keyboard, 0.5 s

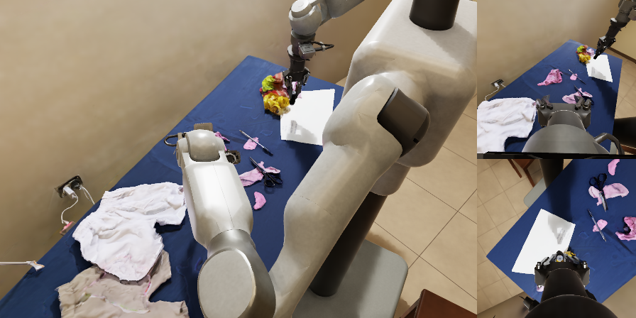R 197 840 1032, 1 100 1, -97 1 -26, 21. L -56 783 681, 6 77 64, 99 -12 5, 84. Camera 935, 0 75 66, 100 0 0

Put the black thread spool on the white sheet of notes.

R> d74 f27 w80 x21 L> d49 f32 w105 k6 e27 l3 x1
